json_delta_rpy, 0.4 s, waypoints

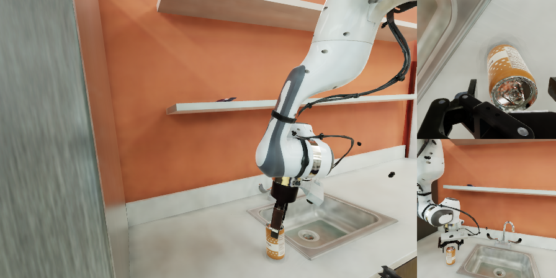R 438 24 203, 13 11 -99, -64 77 0, 87. Camera -46 429 591, 92 -36 -13, -37 -93 -6

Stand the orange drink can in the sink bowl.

{"arm": {"position": {"x": 5.5, "y": 4.8, "z": -11.0}, "rotation": {"roll": 0.2, "pitch": -0.2, "yaw": -0.4}}}
